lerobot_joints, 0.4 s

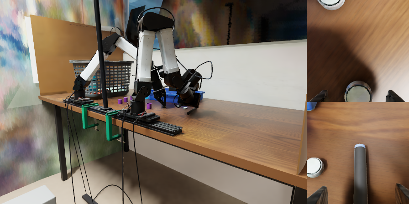R joints -31 96 18 37 -35 -25, 321 -333 40, 83 16 -54, 19 -98 -1, 53. L joints -54 129 93 -32 0 -1, 299 -159 27, 21 -29 -93, -81 -59 0, 44. Camera -519 -792 242, 74 64 -20, 66 -75 0
{"right_j1.pos": -31.4, "right_j2.pos": 96.3, "right_j3.pos": 18.2, "right_j4.pos": 36.7, "right_j5.pos": -35.0, "right_j6.pos": -24.7, "right_grip.pos": 54, "left_j1.pos": -53.9, "left_j2.pos": 129.1, "left_j3.pos": 92.8, "left_j4.pos": -32.5, "left_j5.pos": 0.2, "left_j6.pos": -0.9, "left_grip.pos": 45}

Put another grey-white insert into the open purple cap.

{"right_j1.pos": -31.4, "right_j2.pos": 96.3, "right_j3.pos": 18.2, "right_j4.pos": 36.7, "right_j5.pos": -35.0, "right_j6.pos": -24.7, "right_grip.pos": 55, "left_j1.pos": -54.1, "left_j2.pos": 129.5, "left_j3.pos": 91.8, "left_j4.pos": -31.5, "left_j5.pos": -0.2, "left_j6.pos": -1.9, "left_grip.pos": 45}
